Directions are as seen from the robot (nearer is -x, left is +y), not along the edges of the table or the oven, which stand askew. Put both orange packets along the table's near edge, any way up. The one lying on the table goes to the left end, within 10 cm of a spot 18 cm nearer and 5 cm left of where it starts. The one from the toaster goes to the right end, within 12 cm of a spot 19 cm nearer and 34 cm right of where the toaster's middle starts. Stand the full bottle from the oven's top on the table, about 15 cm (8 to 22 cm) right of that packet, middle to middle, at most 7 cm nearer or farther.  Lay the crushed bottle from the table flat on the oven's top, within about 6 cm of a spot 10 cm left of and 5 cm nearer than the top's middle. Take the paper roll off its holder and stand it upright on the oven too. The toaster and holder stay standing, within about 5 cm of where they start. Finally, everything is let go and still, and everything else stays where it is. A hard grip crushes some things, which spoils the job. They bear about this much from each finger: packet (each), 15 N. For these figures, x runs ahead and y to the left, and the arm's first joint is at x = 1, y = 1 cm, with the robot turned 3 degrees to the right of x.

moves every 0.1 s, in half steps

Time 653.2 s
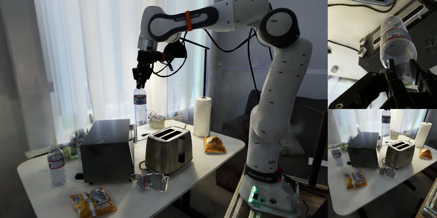C514 R473533484478597512447499415026e597474428

R650504580504538501490
R646502579504538501490
R646502579504538501490
R646500581504538501490
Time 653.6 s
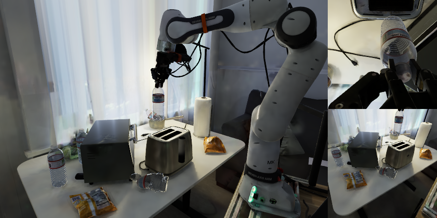C514 R495534496481597516433499425026e610475424

R646500581504538501490
R646500581504538499490
R646500581504538499490
R644504579502538498490
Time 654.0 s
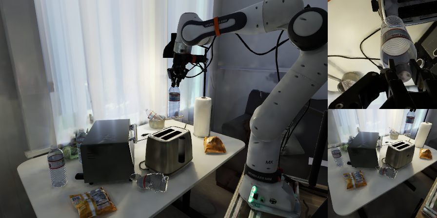C514 R516535508483597519421499438026e619477418

R642508578502538498490
R640518578502538498490
R640524578503538497490
R636534579502538498490
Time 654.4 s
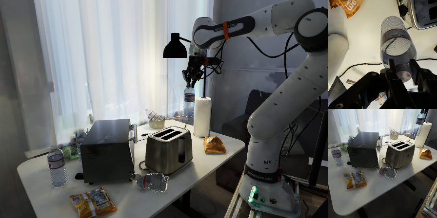C514 R538538520487597521412499453026e624478414

R631542582502536498490
R629550584504536499490
R627554583504538499490
R627556583505538497490
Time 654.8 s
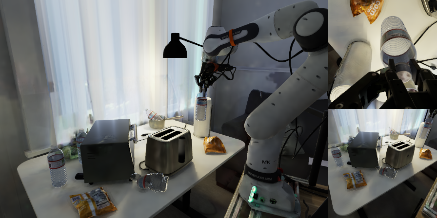C514 R558547531490597523405498468026e624479412

R627556583503538497490
R628556588503538497490
R627558592503538497490
R627560593503536495490
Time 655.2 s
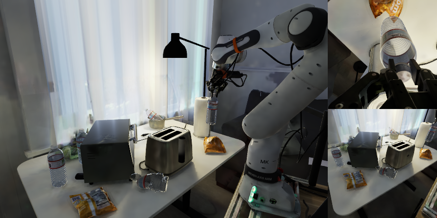C514 R578556541493597525401497485026e623478413

R623564591501534494490
R614570585502530492490
R605576581502528492490
R590584573502522492490
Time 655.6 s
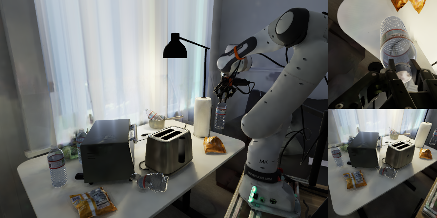C514 R594568550497597526400497500026e618476420

R578590564500516492490
R558592552500510492490
R542592542499506494490
R527584535
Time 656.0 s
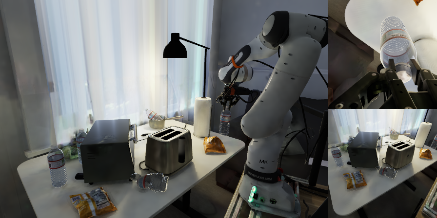C514 R603582555500597526400498506026e613475429

R520576529
R513560525
R507548522
R502532521
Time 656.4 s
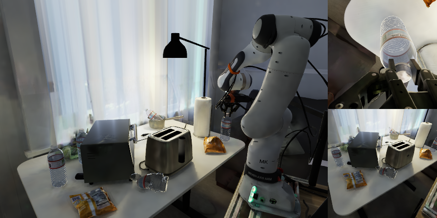C514 R605593556501597525400499507026e608475436

R500522520
R500512518
R502506519
R505504515
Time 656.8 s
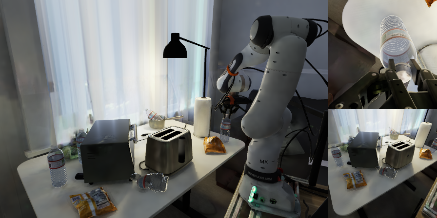C514 R604595557501597526400499507026e607475438

R505504515
R503504515
R503504515
R503504515
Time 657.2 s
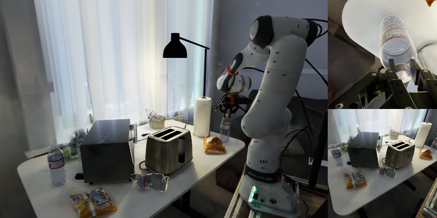C514 R604595557500597526400498507026e607475438

R503504513
R504504511
R504504509
R505504505
